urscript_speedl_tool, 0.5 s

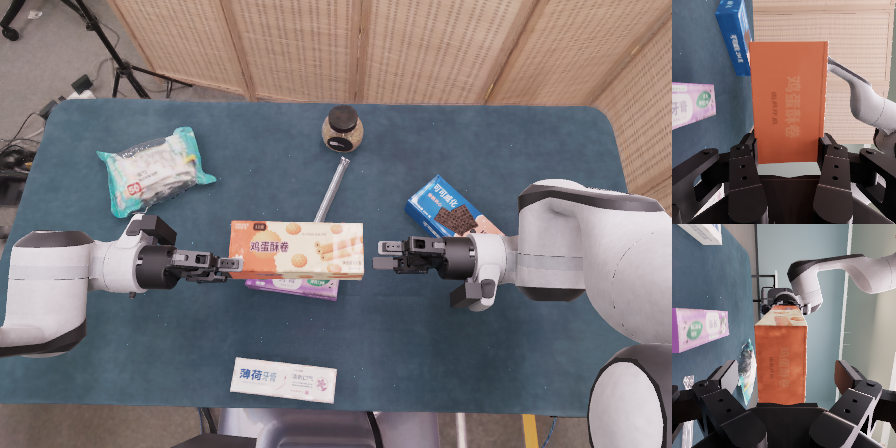R 77 670 192, -100 -1 3, 1 -100 0, 85. L -167 668 169, 100 0 -2, 0 -100 0, 43. Camera 842, 0 94 35, 100 0 0

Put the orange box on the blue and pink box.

speedl(in_tool([-0.001, 0.001, 0.000, 0.00, 0.00, 0.00]), a=5) # right
rq_move(0) # right
speedl(in_tool([0.000, 0.000, 0.000, 0.00, 0.00, 0.00]), a=5) # left
rq_move(127) # left
